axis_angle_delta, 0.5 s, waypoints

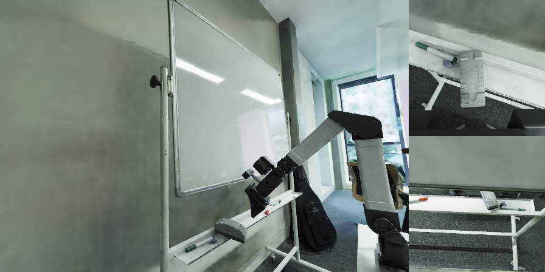R 389 31 126, 68 16 -71, 27 -96 5, 29. Camera 39 686 392, 69 -72 10, -72 -70 -3

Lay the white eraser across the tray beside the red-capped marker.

position: 1.6 1.0 0.1; rotation: -0.08 -0.40 0.91 2.1; gripper: 3.0
